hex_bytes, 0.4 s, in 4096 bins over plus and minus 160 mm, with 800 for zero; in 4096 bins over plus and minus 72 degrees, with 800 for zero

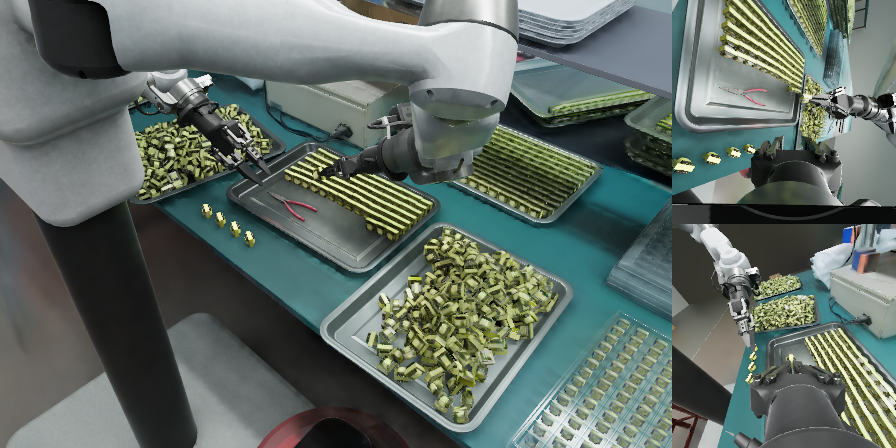R -25 639 894, -66 56 51, 71 24 66, 6. L -143 634 878, 71 50 -49, 46 -86 -22, 37. Camera 764, 0 65 76, 100 0 0

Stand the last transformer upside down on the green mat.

9A85EC8AF88EAEB8E3FFF91E94474A5B280560293A
